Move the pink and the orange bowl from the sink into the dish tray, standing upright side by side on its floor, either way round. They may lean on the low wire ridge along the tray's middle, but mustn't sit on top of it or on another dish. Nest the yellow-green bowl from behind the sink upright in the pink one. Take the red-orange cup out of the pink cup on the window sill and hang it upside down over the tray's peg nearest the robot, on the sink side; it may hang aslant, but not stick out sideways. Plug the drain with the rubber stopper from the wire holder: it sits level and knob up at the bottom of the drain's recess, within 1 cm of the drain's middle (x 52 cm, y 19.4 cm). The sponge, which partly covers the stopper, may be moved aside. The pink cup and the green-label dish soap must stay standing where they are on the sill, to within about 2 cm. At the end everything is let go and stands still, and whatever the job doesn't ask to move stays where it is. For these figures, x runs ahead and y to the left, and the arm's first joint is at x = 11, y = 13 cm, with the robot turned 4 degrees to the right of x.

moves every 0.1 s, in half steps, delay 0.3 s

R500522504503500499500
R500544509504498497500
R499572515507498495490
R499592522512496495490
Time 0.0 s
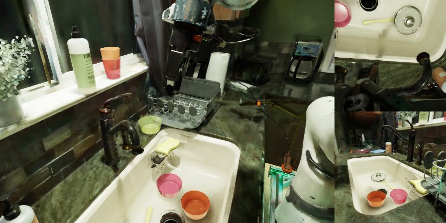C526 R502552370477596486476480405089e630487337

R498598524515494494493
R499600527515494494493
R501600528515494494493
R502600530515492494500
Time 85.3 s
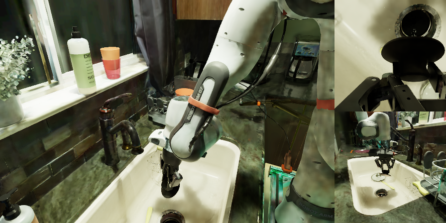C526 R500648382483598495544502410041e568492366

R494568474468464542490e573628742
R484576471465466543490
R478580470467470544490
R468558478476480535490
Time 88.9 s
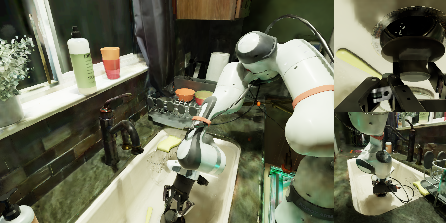C526 R502682374462583459573499431041e581538421

R496526495
R492526493
R490528493
R492530493
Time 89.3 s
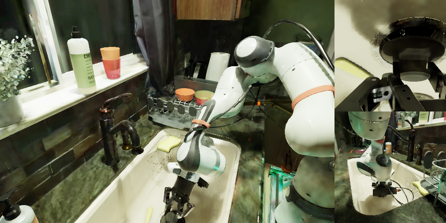C526 R502685374461582459572499431041e580541422

R494534494
R494534494
R494534494
R494534494
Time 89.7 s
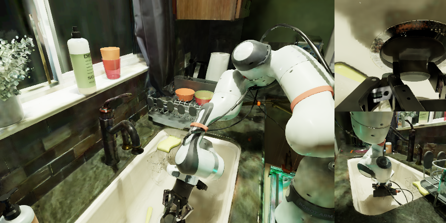C526 R501688374462583459572499431041e579544422

R496534495
R496526495
R496526495
R496528495
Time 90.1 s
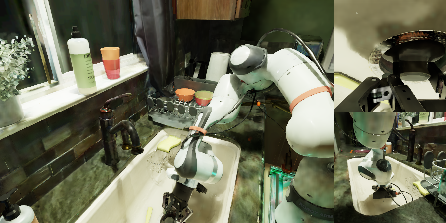C526 R501692374462583459572499431041e578547422

R496532495
R496532495
R496540495
R496548495
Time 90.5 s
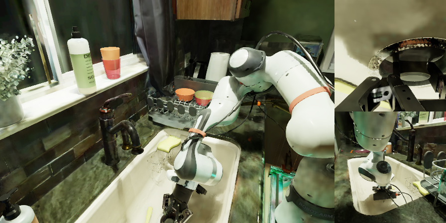C526 R501693374462583459572499431041e578549423

R496556495
R494564494
R492570493
R500500500
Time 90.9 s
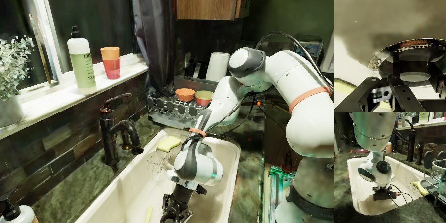C526 R501693374462583459573500431041e578549423

R500500500
R498496499
R498496499
R498496499500500500514
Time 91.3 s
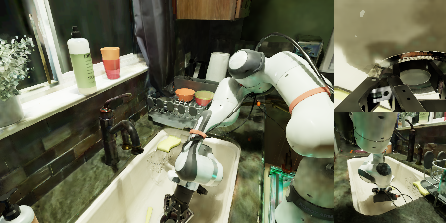C526 R502695375462583460573500431041e578550423

R498494499500500500509
R498494499500500500509
R498494499
R500472500
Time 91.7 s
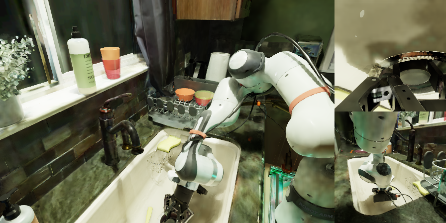C526 R502695375462583460573500431049e578550423

R503452499
R505414503498502499500
R513382505496504498500
R524354511497506496509
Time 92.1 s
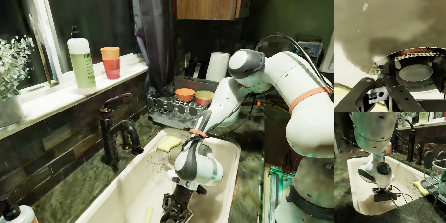C526 R501693375461583460573501432050e579548423

R534340514497508494509
R544334515498510492512
R550334513499510490506
R554338513499510490510
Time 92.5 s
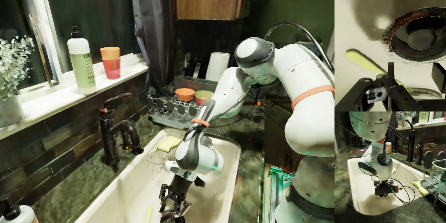C526 R498674377457581460571503429060e586533419

R556342514499510488506
R556348514499512488510
R555352516502512488506e606362359
R554360522501514489510
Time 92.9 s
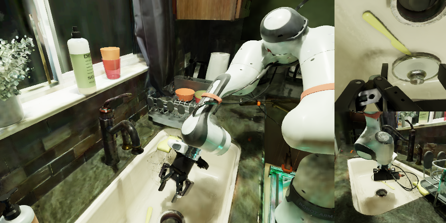C526 R499648379453579460567502426072e600513409

R550366529500514491505
R542372541497516496507
R530370550496518503500
R516368563492520511505
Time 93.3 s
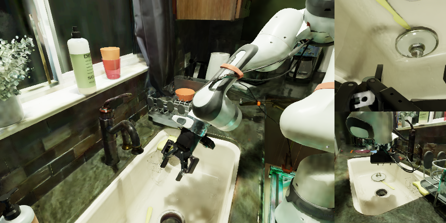C526 R502625382452579463563501422083e617499393

R504362568490522519500
R492356578485524528500
R484348584481524535500
R480348592481524540500
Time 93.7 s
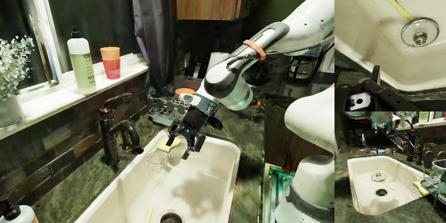C526 R506608391446577466555502417088e632496381

R478348595480526541500
R477348597477526542500
R476352599476526544500
R473356601475526546500
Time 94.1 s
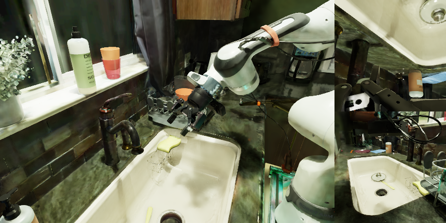C526 R503589404430565469544505410088e645503378

R469358604475524546500
R458364607477524547500
R446368612480526546500
R433378616482526545500
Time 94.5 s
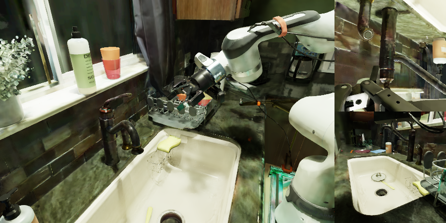C526 R501571418416547474531504405088e653511382

R424386616484526546500e483592611
R421406607487522541500e469590611
R424424598489518537500
R431438590491516534500
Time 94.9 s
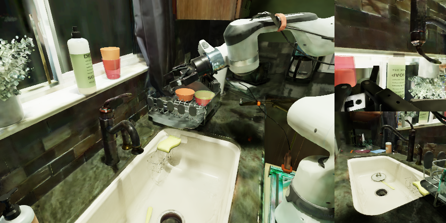C526 R493555434406529484518503402088e654521392

R451456569494512524500
R455462567495512522500
R458466566496512520500
R459468567497512519500
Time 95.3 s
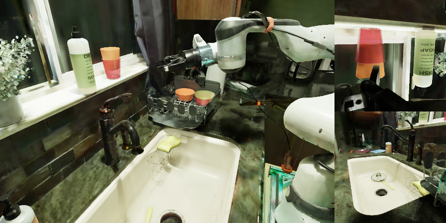C526 R483547443402515490510501401088e650530403

R460474560498512517500
R467480553499510515500
R471486546498508512500
R477488542499506511500
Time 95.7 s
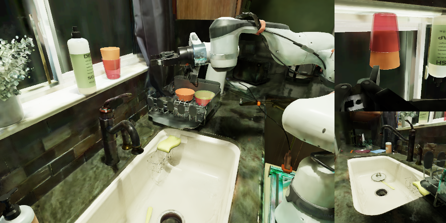C526 R478542450400508495505500400088e645535409

R481492540499506511500
R482494538500506509500
R483494536498506508500
R482496533499506506500
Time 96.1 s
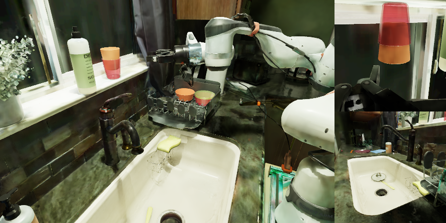C526 R475540453400504497503500400088e642539413

R483496532499506506500
R487500529500506504500
R491504525
R493506521
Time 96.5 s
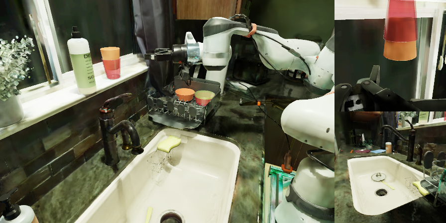C526 R473538455400501498502499400088e640541415

R496506520
R497506519
R497506519
R496506516
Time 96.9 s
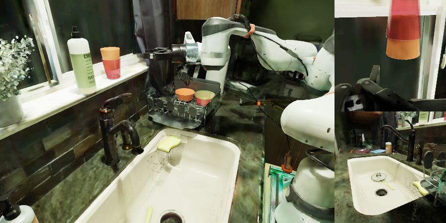C526 R473538456400500499501499400088e639542416

R494504511
R497502505
hold
hold
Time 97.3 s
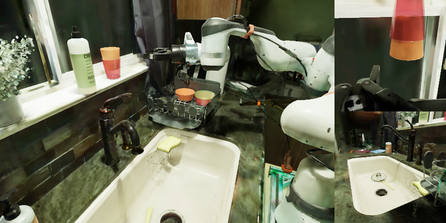C526 R472539458400500500500500400088e639543416

hold
hold
R480498496
R456496492
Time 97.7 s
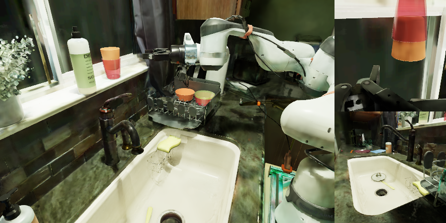C526 R471539458400500500500499400088e636543418

R427492488
R406490485
R413494489
R411496493
R414496499
R432498504
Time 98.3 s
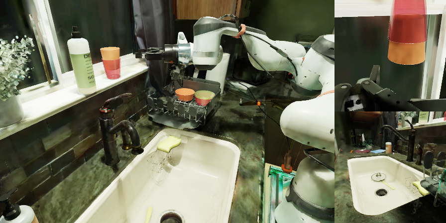C526 R459537455400499499501499400088e628543421

R435498506
R442500510
R447502510
R456502510
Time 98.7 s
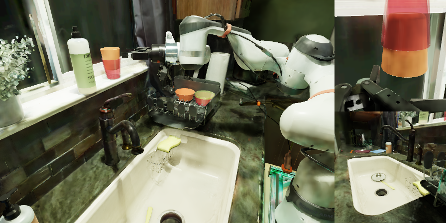C526 R449537454400498499501498400088e617544424

R461502509
R468502508
R473504508503502495500
R476504507503502495500
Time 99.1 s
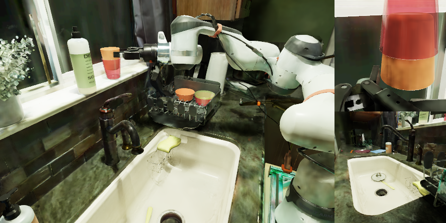C526 R443537454400498499501498400088e611544425

R478504506503502495500
R478504506503502495500
R479504505503502495500
R484506505504502493500
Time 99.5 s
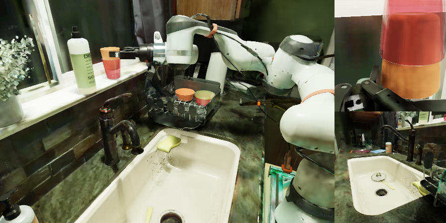C526 R439536454400497499501498400088e607544425

R490506506504502493500
R494506506504502493500
R497504505503502495500
R498506504503500495500
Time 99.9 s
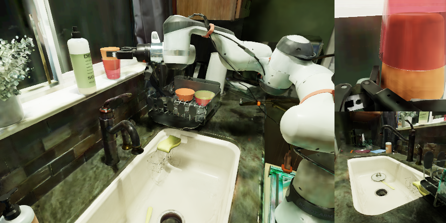C526 R437536454400498500501498400088e605544426

R498506504503500495500
R499504502503500495500
hold
hold
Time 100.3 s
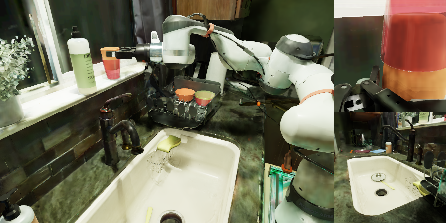C526 R437537455400498500500498400088e605543425

hold
hold
hold
R501502498499498502460
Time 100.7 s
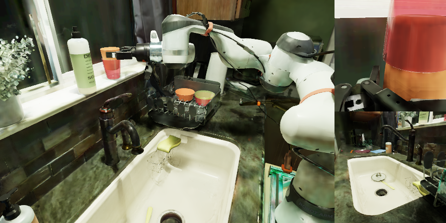C526 R437537455400500501499500400088e605541425

R501504498499498502460
R501502498499498502460
R501498498499500502460
R501498498499500502460
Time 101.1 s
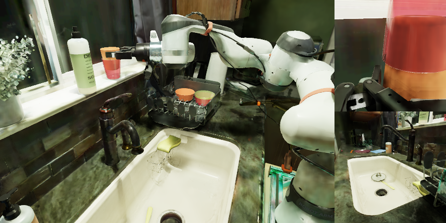C526 R436537455400501500500500400075e605541425

R501498498499500502460
R501476498
R501456498
R501428498
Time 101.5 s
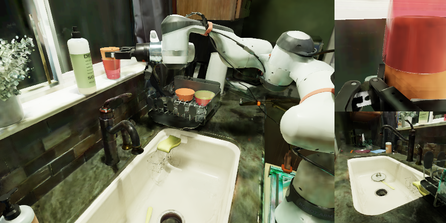C526 R436537455400501500500499400074e604540424

R501404498
R502400496
R504406497
R504438497
R504466500
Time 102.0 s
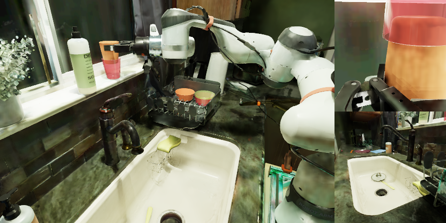C526 R436527455400499500500500400074e604535423

R508486502
R507498504
R509500505
R509502505
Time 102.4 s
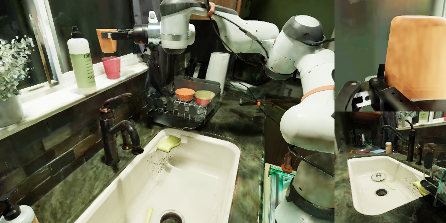C526 R436519455400500500500501400074e603529420

R507500504
R506498501
R503496499
R502496496
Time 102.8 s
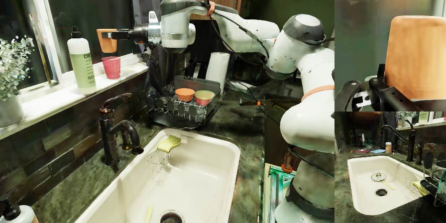C526 R436520455400500500500498400074e603528420

R500494496
R500496496
hold
hold
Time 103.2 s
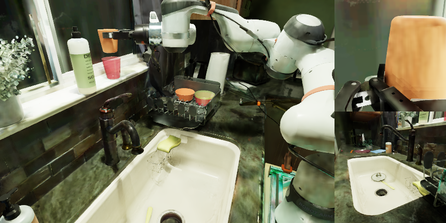C526 R437519455400500500500499400074e604528420

hold
hold
R522502496
R545502493
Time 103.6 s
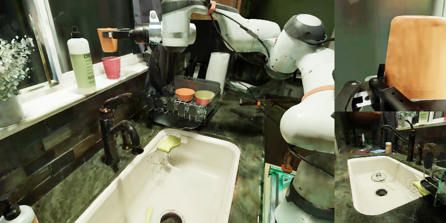C526 R437519455400500500500499400074e606528420

R574504490502498496490
R596506486501498494490
R603508483502496492490
R602520480507492479490
R597528477512488465490
R584534479515486456490
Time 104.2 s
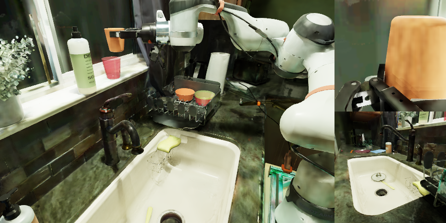C526 R449519455400502499501501400074e616524416

R574538485515488447490
R559540489517490443490
R550542491519490440490
R543540496521490441490
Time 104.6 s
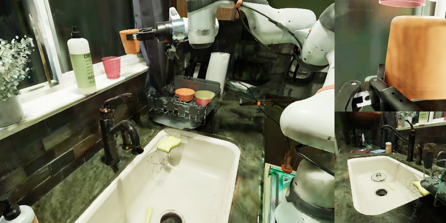C526 R463523452402517489512507401074e626514406

R541532504521490441490
R541528509522490443490
R542524514523490444490
R543522517522492446490
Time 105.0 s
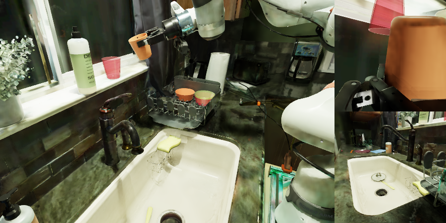C526 R469529449410540484522510403074e625502395

R545522518524492447490
R546520520524490447490
R548518521526490448490
R548516521528490449490
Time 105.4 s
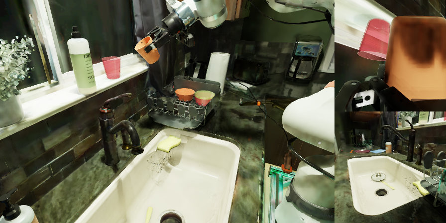C526 R476534448424563481533512406074e619494386

R545514522529490450490
R541516520531490451490
R541516520530490453490
R541516520532488454490
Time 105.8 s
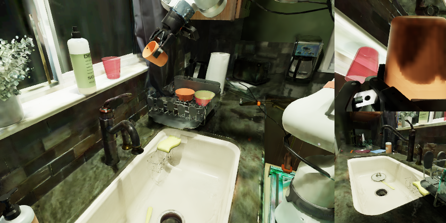C526 R484540447444581483544512411074e612490380

R541516520534486455490
R542516523537484456490
R542516523538482459490
R542518523540482460490
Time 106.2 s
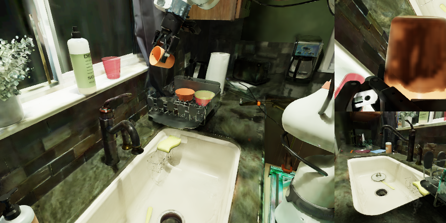C526 R491546447466593490552510415074e604487375

R546520520540480460490
R546526520541480463490
R546530520540480465490
R542530518540480467490
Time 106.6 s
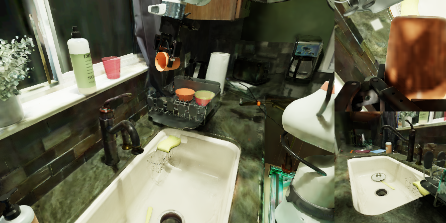C526 R498552448491599506563510423074e599485369

R538528518543482471490
R533526515546482475490
R525524513545480479490
R519524510546478486490
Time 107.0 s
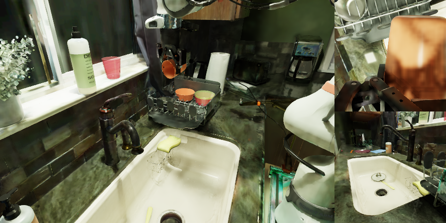C526 R507559450512596524572508431074e598484366

R515522510546476491490e564504516
R511524508547474493490
R508524507546472495490
R504524505547472498490
